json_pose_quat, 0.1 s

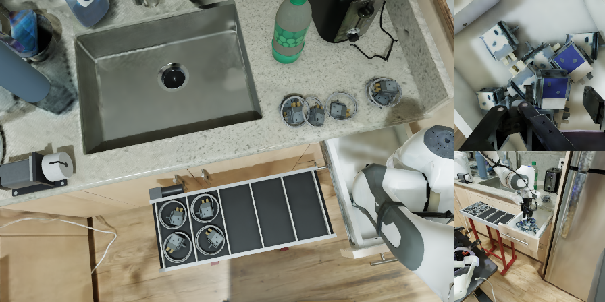R 560 -198 -54, -9 -6 -99, 40 91 -10, 58. Camera 444 181 850, 26 5 -97, -4 -100 -6
{"arm": {"position": [0.560, -0.198, -0.054], "rotation": [0.039, -0.206, -0.977, 0.041], "gripper": 0.058}}

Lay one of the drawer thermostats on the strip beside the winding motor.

{"arm": {"position": [0.560, -0.205, -0.064], "rotation": [0.036, -0.208, -0.976, 0.061], "gripper": 0.057}}
